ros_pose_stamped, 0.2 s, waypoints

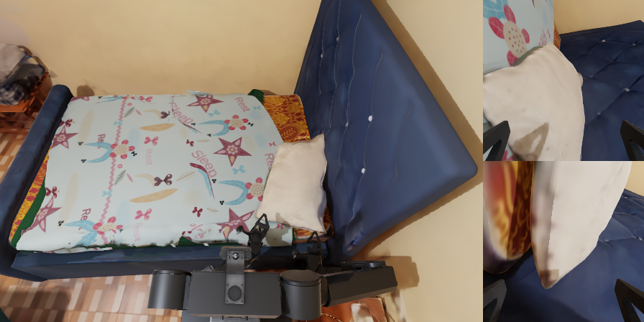R 310 -388 83, 95 -24 -21, 26 24 93, 99. L 380 -112 145, 96 -26 -10, 4 -23 97, 99. Camera -114 -18 1393, 56 1 -83, 2 -100 1
right_pose: {position: {x: 0.3097, y: -0.3884, z: 0.0834}, orientation: {x: 0.534, y: 0.564, z: 0.309, w: 0.549}}
right_gripper: {position: 0.0993}
left_pose: {position: {x: 0.3802, y: -0.1124, z: 0.1453}, orientation: {x: 0.632, y: 0.388, z: 0.463, w: 0.486}}
left_gripper: {position: 0.0995}

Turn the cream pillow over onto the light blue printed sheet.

right_pose: {position: {x: 0.3326, y: -0.3928, z: 0.0797}, orientation: {x: 0.543, y: 0.575, z: 0.299, w: 0.534}}
left_gripper: {position: 0.0994}
